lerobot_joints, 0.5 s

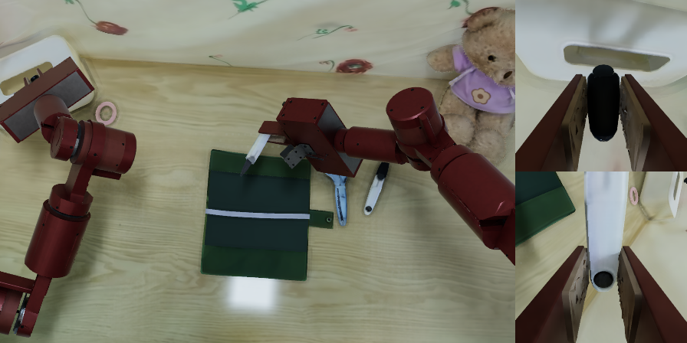R joints 19 104 106 39 -126 -37 -6, 537 44 143, 18 76 -63, 36 55 76, 16. L joints 17 84 111 70 -163 92 127, 585 451 134, 49 49 -72, -70 72 1, 17. Camera 281 37 1106, 19 2 -98, 11 -99 0
{"right_j1.pos": 18.9, "right_j2.pos": 103.8, "right_j3.pos": 105.8, "right_j4.pos": 39.3, "right_j5.pos": -125.9, "right_j6.pos": -37.0, "right_j7.pos": -6.4, "right_grip.pos": 21, "left_j1.pos": 16.8, "left_j2.pos": 84.0, "left_j3.pos": 111.0, "left_j4.pos": 70.0, "left_j5.pos": -163.5, "left_j6.pos": 92.2, "left_j7.pos": 126.6, "left_grip.pos": 23}

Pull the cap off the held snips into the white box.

{"right_j1.pos": 18.9, "right_j2.pos": 103.8, "right_j3.pos": 105.8, "right_j4.pos": 39.3, "right_j5.pos": -125.9, "right_j6.pos": -37.0, "right_j7.pos": -6.4, "right_grip.pos": 0, "left_j1.pos": 15.8, "left_j2.pos": 86.6, "left_j3.pos": 105.8, "left_j4.pos": 59.0, "left_j5.pos": -159.1, "left_j6.pos": 82.2, "left_j7.pos": 126.9, "left_grip.pos": 3}
